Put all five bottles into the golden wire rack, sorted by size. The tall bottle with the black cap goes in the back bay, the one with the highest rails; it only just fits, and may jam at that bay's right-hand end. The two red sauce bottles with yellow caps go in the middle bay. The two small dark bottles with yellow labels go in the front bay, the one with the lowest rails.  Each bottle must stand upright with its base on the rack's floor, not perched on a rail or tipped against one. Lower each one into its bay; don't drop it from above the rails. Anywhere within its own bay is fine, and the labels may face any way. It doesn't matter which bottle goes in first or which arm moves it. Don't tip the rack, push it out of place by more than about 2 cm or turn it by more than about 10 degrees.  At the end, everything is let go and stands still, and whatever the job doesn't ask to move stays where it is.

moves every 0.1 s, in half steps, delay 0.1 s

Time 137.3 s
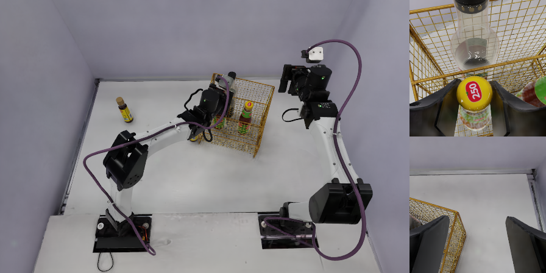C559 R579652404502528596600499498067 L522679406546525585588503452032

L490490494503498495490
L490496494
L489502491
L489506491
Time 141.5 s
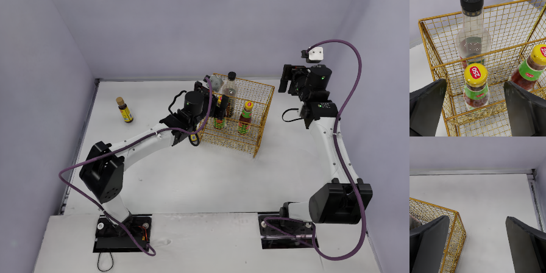C559 R579652404502528596600499498067 L513668395556520581582501443068

L450572475480554518500
L456570472480558518500
L460560465484562516500
L461552463485562514500
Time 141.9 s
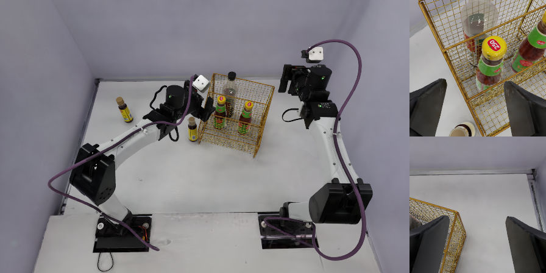C559 R579652404502528596600499498067 L502675395570531564567502426068

L461546463485562514500
L462544466485564514500
L463538469487564514500
L461544475487564514500
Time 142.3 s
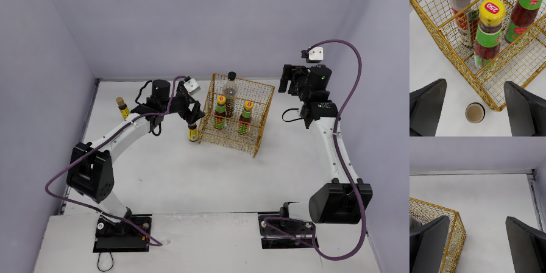C559 R579652404502528596600499498067 L495677392581537544547503412068

L455560469484562516500
L450566466483562518500
L448564462482558515500
L452558460482552510500
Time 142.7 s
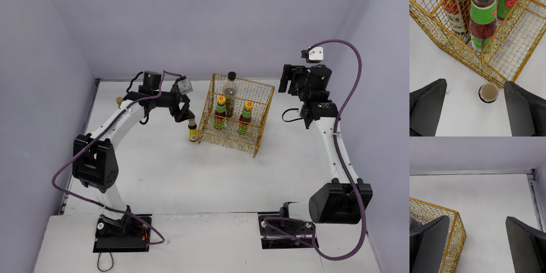C559 R579652404502528596600499498067 L487682393586546523524505403068

L458552457482544508500
L465546456481536505500
L472538461483528502500
L476530465482520499500
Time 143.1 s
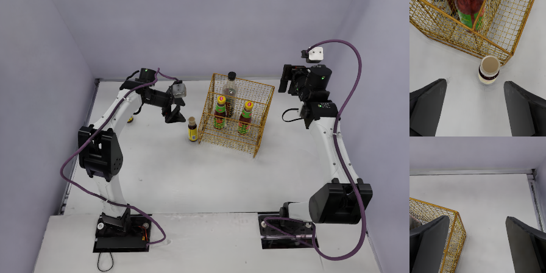C559 R579652404502528596600499498067 L481687391585552509507506400068

L479526472483516497500
L483524478482512494500
L483522481482512494500
L483524481482510494500
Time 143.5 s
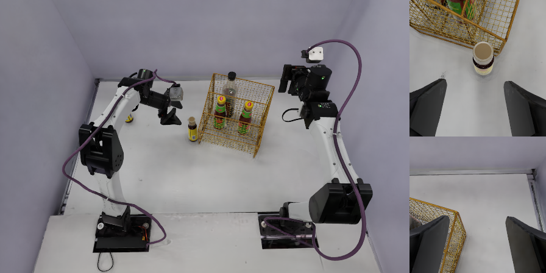C559 R579652404502528596600499498067 L477689389584554504501505400068

L490518482482508494500
L495516481483506493500
L500512484482504492500
L501510487482502492500
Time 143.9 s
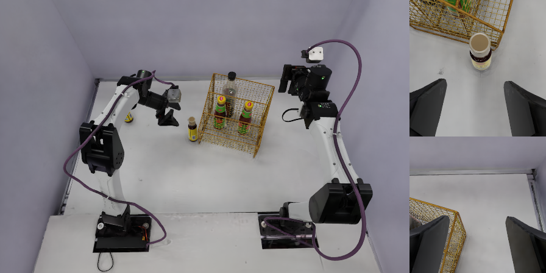C559 R579652404502528596600499498067 L476690388583555501498505400068

L501510487482502492500
L501510487483500490500
L502510489484500491500
L501506491488500493500
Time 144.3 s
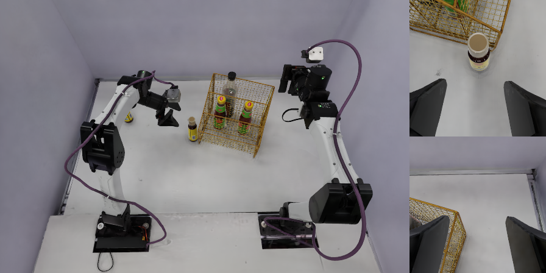C559 R579652404502528596600499498067 L476690388585553499498502400068

L502504492493500496500
L501502494
hold
hold
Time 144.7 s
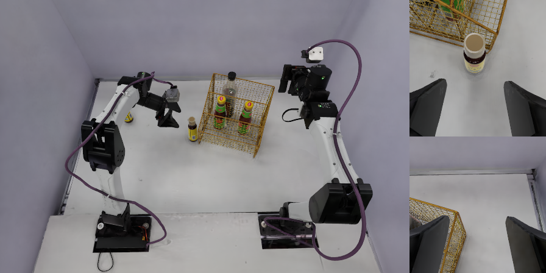C559 R579652404502528596600499498067 L476691387586551497497498400068

hold
L510508499
L520514498499502502500
L537526496
L551532500502500501500
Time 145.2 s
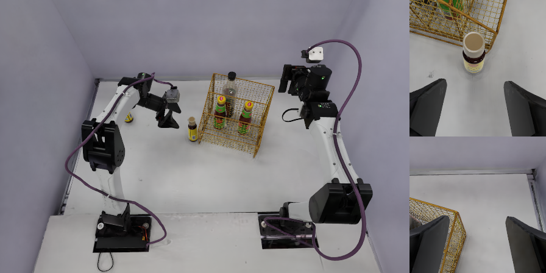C559 R579652404502528596600499498067 L476692387586551497498498400068

L566542499
L571542502502496501500
L563526511506496501500
L554522515508496502500
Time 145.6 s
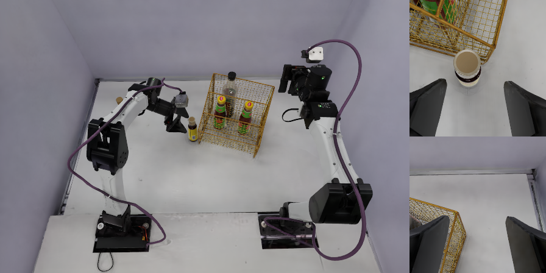C559 R579652404502528596600499498067 L485698385586550494496495400068

L537508517509496505475
L521508515506496506475
L509512512505494507481
L504512509503496506500
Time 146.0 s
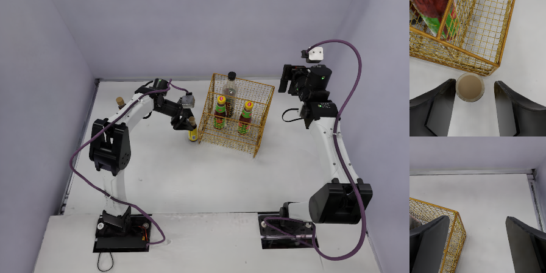C559 R579652404502528596600499498067 L490699386587549495497497400043

L504512509503496506500
L504512505503496506500
L502512504503498506500
L502510501501498505460
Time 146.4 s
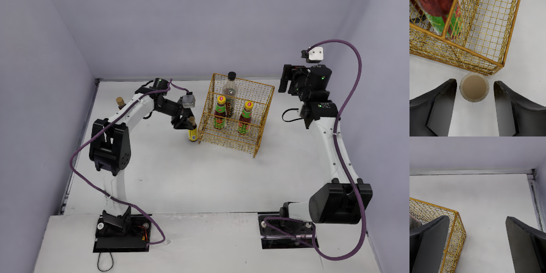C559 R579652404502528596600499498067 L490700387586551497498497400043

L502502501501500503460
L499500502502500501470
L499500502502500501472
L499500502502500501472
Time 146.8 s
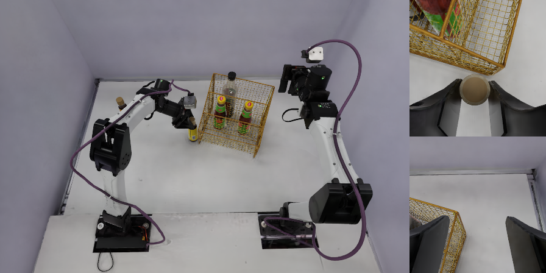C559 R579652404502528596600499498067 L490700387586552497498498400029

L499500502502500501472
L499480502
L499460502
L500430500
L502400501
L506408501503502495490
L506432497502504492490
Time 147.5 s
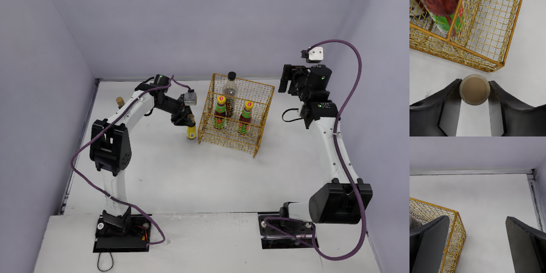C559 R579652404502528596600499498067 L490694388584554499500498400029

L506466490497504494490
L504476489497504494490
L506474494500504493490
L508472498502504492490
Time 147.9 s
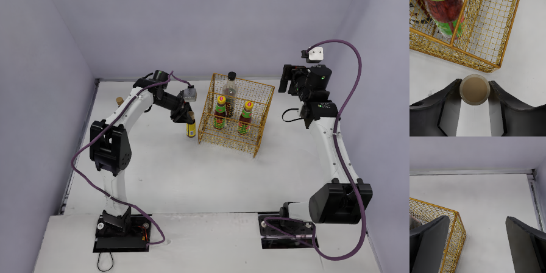C559 R579652404502528596600499498067 L489691387584555498500497400029

L509472501503504490490
L509476501505504491490
L508484498502504492490
L506488497501502494490
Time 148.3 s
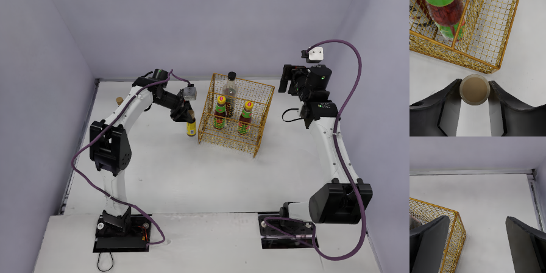C559 R579652404502528596600499498067 L490689387584554498499497400029

L505490499
L503492499
L502494501
L501494503
